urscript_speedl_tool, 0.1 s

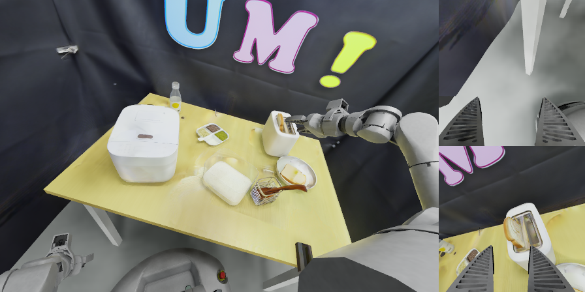R 418 421 632, -17 64 75, 90 42 -14, 70. L -411 883 171, -28 92 28, 93 18 33, 119. Base. Head -21 46. Camera 656, 13 69 71, 98 -18 0

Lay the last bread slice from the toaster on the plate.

speedl(in_tool([0.149, -0.035, 0.050, -0.62, 0.13, -1.14]), a=5) # right
rq_move(105) # right
speedl(in_tool([0.000, 0.000, 0.000, 0.00, 0.00, 0.00]), a=5) # left
rq_move(2) # left
set_base([0.000, 0.000, 0.00])
set_head([0.00, 0.00])
